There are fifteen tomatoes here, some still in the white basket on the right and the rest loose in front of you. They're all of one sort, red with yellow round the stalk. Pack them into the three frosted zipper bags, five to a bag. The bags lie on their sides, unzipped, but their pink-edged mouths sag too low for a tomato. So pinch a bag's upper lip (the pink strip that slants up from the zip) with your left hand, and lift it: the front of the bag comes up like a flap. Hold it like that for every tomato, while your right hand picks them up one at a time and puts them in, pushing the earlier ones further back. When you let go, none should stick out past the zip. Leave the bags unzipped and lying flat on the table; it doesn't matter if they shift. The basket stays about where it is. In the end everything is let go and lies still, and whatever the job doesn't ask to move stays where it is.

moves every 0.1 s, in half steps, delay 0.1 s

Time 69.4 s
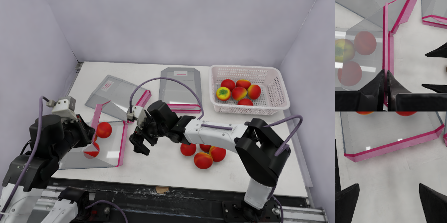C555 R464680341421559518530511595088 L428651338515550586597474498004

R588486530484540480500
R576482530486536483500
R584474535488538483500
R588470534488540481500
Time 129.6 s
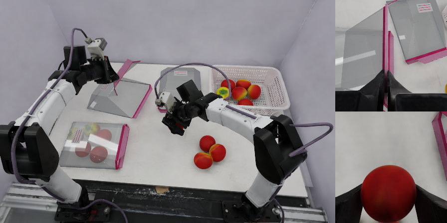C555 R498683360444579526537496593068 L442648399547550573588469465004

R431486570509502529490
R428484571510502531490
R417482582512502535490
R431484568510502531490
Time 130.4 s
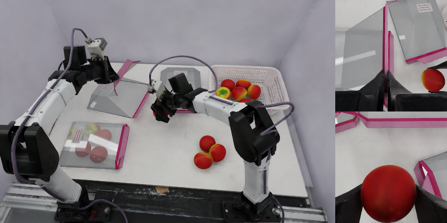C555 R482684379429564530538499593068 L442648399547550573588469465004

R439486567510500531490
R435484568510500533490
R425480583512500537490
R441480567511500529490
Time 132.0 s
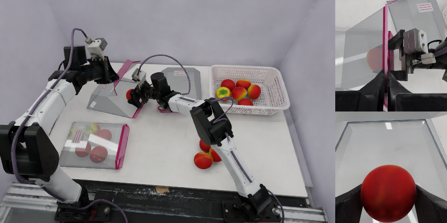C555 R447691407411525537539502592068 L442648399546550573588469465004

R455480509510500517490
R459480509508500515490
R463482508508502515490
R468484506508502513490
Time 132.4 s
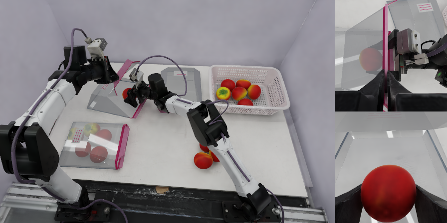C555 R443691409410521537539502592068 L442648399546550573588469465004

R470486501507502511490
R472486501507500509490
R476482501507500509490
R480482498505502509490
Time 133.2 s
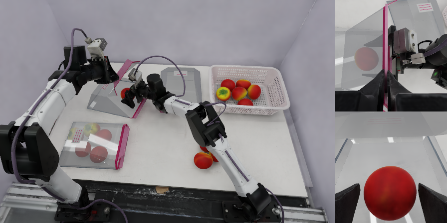C555 R441690410409518537538502592086 L442648399546550573588469465004

R487490495503502506500
R487492493
R489494493
R491498495
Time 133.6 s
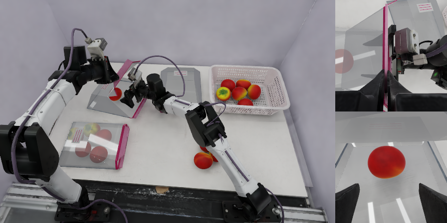C555 R440689410409515538538501592087 L442648399546550573588469465004

R498504498
R502506502
R506508501
R506508501
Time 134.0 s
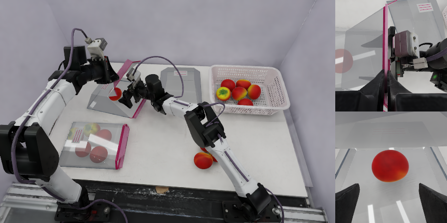C555 R439688409409514538538501592087 L442648399546550573588469465004

R504508502
R502500504
R502496504
R502496504
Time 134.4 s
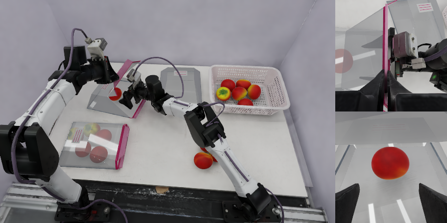C555 R439689409409515538539502592087 L442648399546550573588469465004

R502496504
R502496502
R521486494497500492500
R541476485494498487500
R563466473491498477500
R577434469493498473500
R588406474497498474500
R566416482502498480500
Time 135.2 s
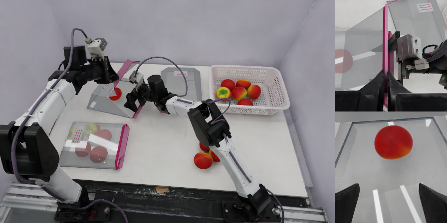C555 R446690404411528537539505592087 L442648399546550573588469465004

R569440472498498478500
R572472462491498473500
R587490448482500468500
R576484459487500473500
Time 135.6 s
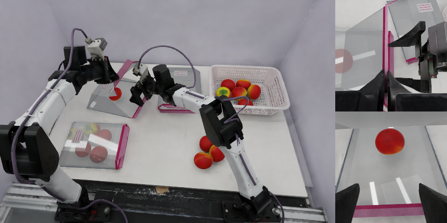C555 R455680401414536537540502592087 L442648399546550573588469465004

R580474459489506477500
R581474453489510477500
R590486441485514476500
R573486453490512479500
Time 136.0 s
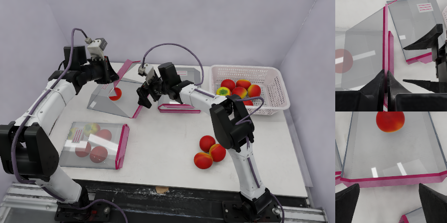C555 R466678395420548536544504590087 L442648399546550573588469465004

R573488453490516483500
R577498451488520483500
R588510438484524482500
R571500452486522485500
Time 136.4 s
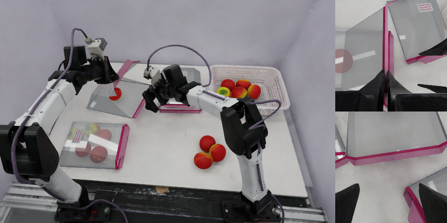C555 R475678388428557539550505586087 L442648399546550573588469465004

R571494454488524487500
R573496451486526487500
R586506438482528486500
R571502450485524488500
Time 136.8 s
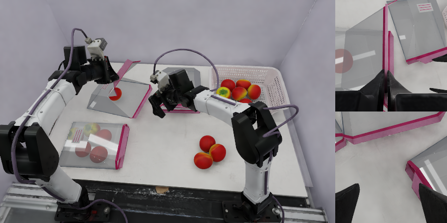C555 R485679381436564543559506580087 L442648399546550573588469465004

R573502449486524487500
R575506447485526488500
R587516434480528484500
R573510447482524486500
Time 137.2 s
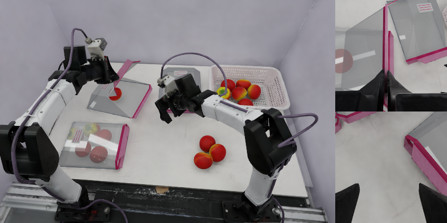C555 R493679375443568545567507574087 L442648399546550573588469465004

R575508447484526486500
R576510443482526486500
R589520430480530484500
R576514441482526486500
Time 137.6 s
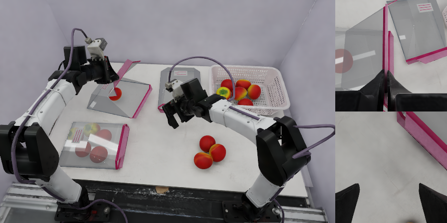C555 R503680366453575547576507565087 L442648399546550573588469465004

R576514443482526486500
R578516441482526484500
R589522430478530482500
R577520437480524484500
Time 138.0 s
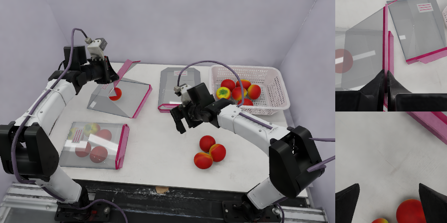C555 R511680360461579547582507557087 L442648399546550573588469465004

R576516439482526484500
R574520441482524484500
R573524437480524484500
R570520442480522484500
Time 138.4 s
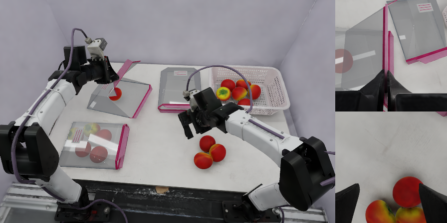C555 R521682352472584546589505546087 L442648399546550573588469465004

R559516451484518486500
R549516456485516488500
R544518459487514489500
R540516463487512489500
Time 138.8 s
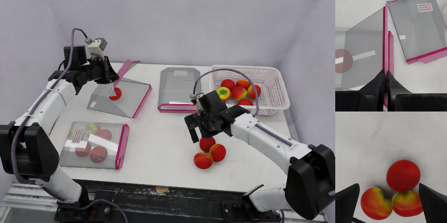C555 R527682348478587544592503540087 L442648399546550573588469465004

R538516465489510491500
R537514468489510491500
R537514468489510491500
R535514468489510491500
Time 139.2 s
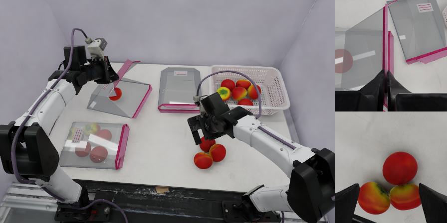C555 R530683345482589542593502536087 L442648399546550573588469465004

R529512473489508491500
R525514475491506493500
R522512477491504493500
R520512480493504493500
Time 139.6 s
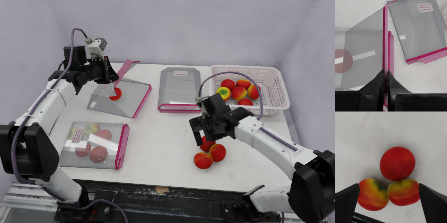C555 R532683344484590541594502534087 L442648399546550573588469465004

R520510482493504495500
R518510482493504495500
R516508484493504495500
R511506489496502496500
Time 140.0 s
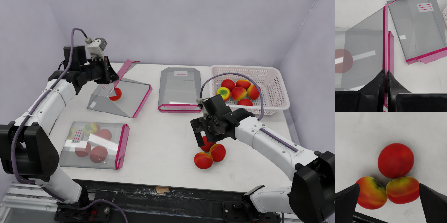C555 R533684342485590540595501533087 L442648399546550573588469465004

R505504493
R502502498
hold
hold
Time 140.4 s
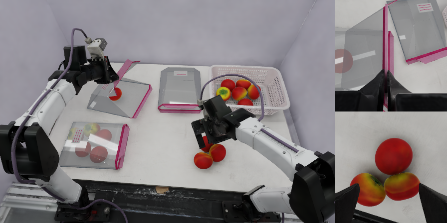C555 R535685341487591539595500532087 L442648399546550573588469465004

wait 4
R501510508
R501520512
R504540520
R501558528
R494572533
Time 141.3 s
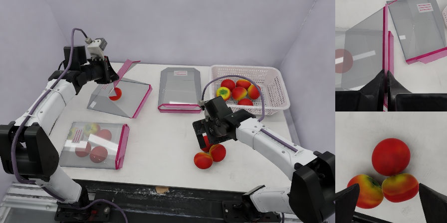C555 R536687342488592539595500530087 L442648399546550573588469465004

R488576536502494502500
R482562534504492504500
R482548534507494505500
R482534532509494505500
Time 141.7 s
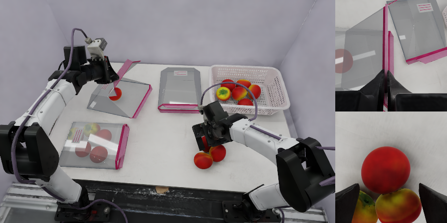C555 R537698344490593536596499529087 L442648399546550573588469465004

R481530526507494505500
R484526520504492504500
R486522516502492504500
R489516511502492504495
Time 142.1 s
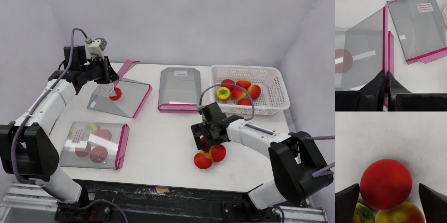C555 R536702347489592538596499529087 L442648399546550573588469465004

R489514509502494504495
R491512505500494502460
R490510503500494502460
R490510503498494502463
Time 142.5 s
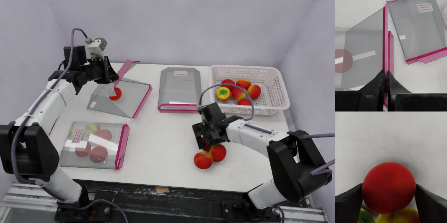C555 R536702348489591540596499529071 L442648399546550573588469465004

R490508503498494502467
R490488503500494502467
R490466503500494502468
R479432512505486507490
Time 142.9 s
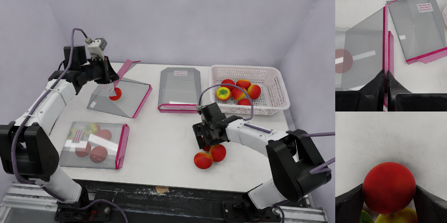C555 R535703348489591539595499530069 L442648399546550573588469465004

R468398524509480511490
R454378537518472518490
R446374542523468522490
R453398531520468518490
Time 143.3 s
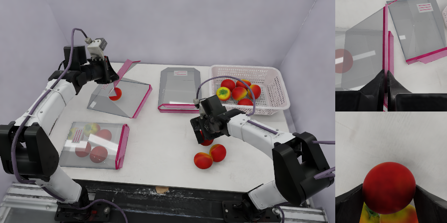C555 R532695351483590541593501536069 L442648399546550573588469465004

R462420520514472515490
R475444511509480511490
R485456506507488507490
R491462505507492505490
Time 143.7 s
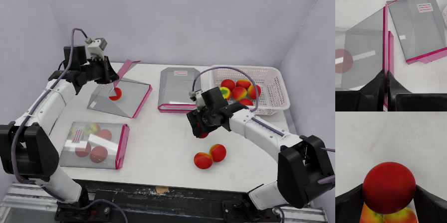C555 R527685355472585544588505548069 L442648399546550573588469465004

R493464505507496505490
R493464507507496505490
R493464507507498505490
R493466507507498505490
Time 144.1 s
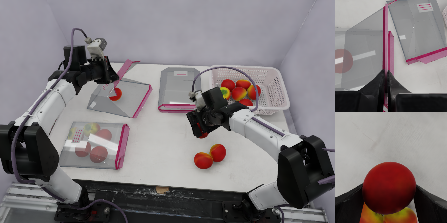C555 R526685355470585543587505550069 L442648399546550573588469465004

R496474504504500504490
R498488500
R502500498
R502506498
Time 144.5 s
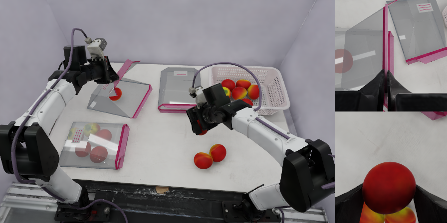C555 R525680356468583546586505550069 L442648399546550573588469465004

R502506500
R500506500
R500506500
R500504500
R500504500
R500504500
R500504500
R500504500
R482502516504494504490
R465500530507488507490
R441496549511480511490
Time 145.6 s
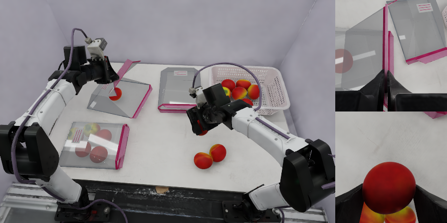C555 R525680356468583545586506551069 L442648399547550573588469465004

R423486565518476516490
R412474574524472517490
R403468571526470519490
R397464568527468521490
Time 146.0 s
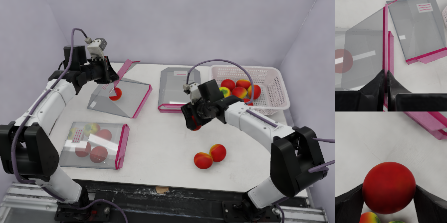C555 R518681363461580545582508557069 L442648399547550573588469465004

R397464566527466521490
R419470551522474518490
R419468549522474516490
R415468548522472516490
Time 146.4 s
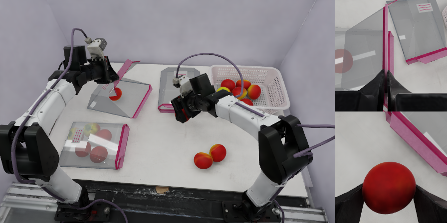C555 R507679372450573546574509567069 L442648399547550573588469465004

R402462555524468519490
R416468544520474516490
R418476543520472516490
R417480548520472518490
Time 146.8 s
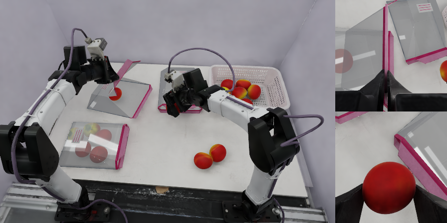C555 R498677379441567545567509574069 L442648399547550573588469465004

R404482559524468519490
R420486543520474516490
R422492543522472516490
R421496547522472518490
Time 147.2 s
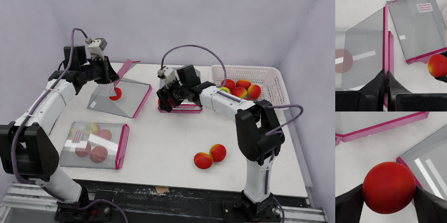C555 R489678386434562542559508581069 L442648399547550573588469465004

R412500562527468521490
R427500549522474518490
R428504542520476518490
R424498543522478520490
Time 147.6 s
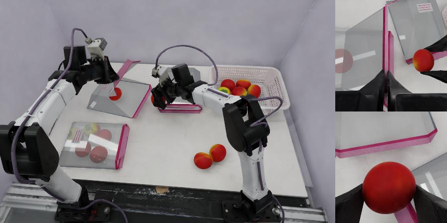C555 R481681394427556539551506586069 L442648399547550573588469465004

R417492552525478523490
R407500549525482525490
R400504540521484528490
R414492526519486524490
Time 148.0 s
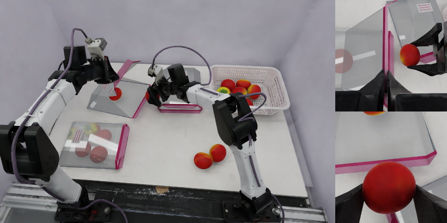C555 R474685401421548537545504589069 L442648399547550573588469465004

R408484523517488526490
R408478525517492528490
R397476534520494532490
R393488528518494532490 L506498499
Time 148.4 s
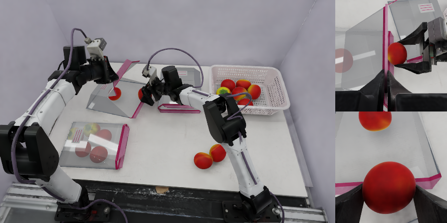C555 R464688406416540537541503591068 L442648399546550574589470465004

R415496510511494525490 L506498499
R428492508511496523490 L504500500
R441490509508498519490 L504500500
R441490513508498519490 L504500500
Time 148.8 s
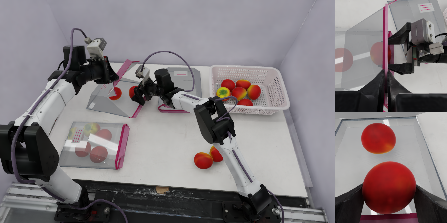C555 R453689410412528538540501592068 L442648399546550573589469465004

R445492508508498517490
R450492504508498515490
R456490501506498513490
R460490501505500511490
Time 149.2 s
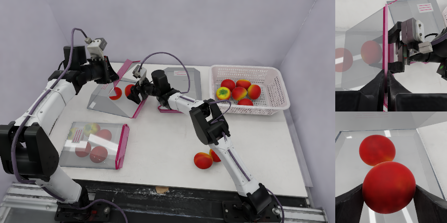C555 R447690413410521538539501592068 L442648399546550573588469465004

R462490500505500511490
R468490500505500509490
R470488499505500509490
R472488499505500507490
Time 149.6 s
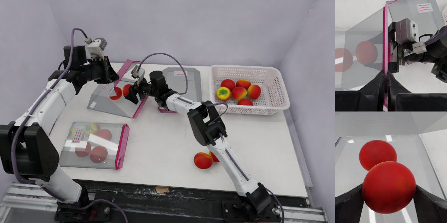C555 R444690414409518538539502592068 L442648399546550573588469465004

R475488497505500506490
R479488494505500506490
R483490492504500504520
R485490492504500504520
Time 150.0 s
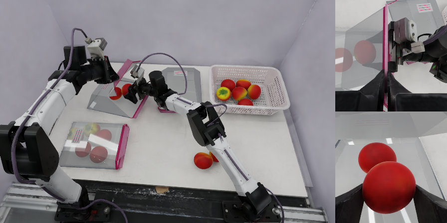C555 R443690414409517538539502592069 L442648399547550573588469465004

R485490492504500504519
R485490492
R487490491
R485490492
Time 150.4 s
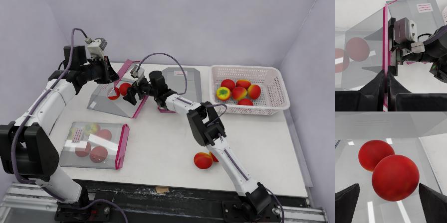C555 R443690414409517538539502592087 L442648399547550573588469465004

R487492491
R491496491
R498500496
hold
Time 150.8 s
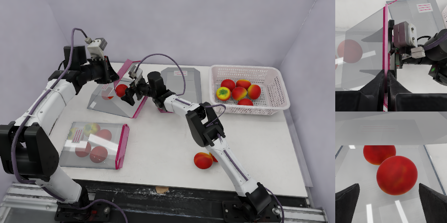C555 R440689413408515537537500593087 L442648399547550573588469465004

R505496506
R505494506
R504494504
R504494504
